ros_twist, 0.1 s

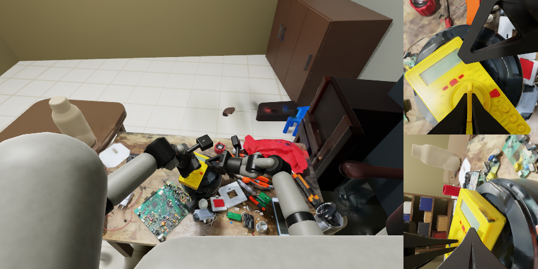R 505 42 146, 41 85 -35, 14 -43 -89, 0. L 478 87 153, 29 -39 -88, -87 -49 -7, 5. Base. Camera 66 59 746, 69 1 -72, 0 -100 -1

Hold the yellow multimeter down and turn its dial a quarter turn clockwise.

right_twist: {linear: {x: 0.000, y: 0.005, z: 0.002}, angular: {x: 0.00, y: 0.00, z: 0.00}}
right_gripper: {position: 0.000}
left_twist: {linear: {x: -0.004, y: -0.004, z: 0.008}, angular: {x: 0.09, y: 0.04, z: -0.89}}
left_gripper: {position: 0.000}
cmd_vel: {linear: {x: 0.000, y: 0.000}, angular: {z: 0.00}}
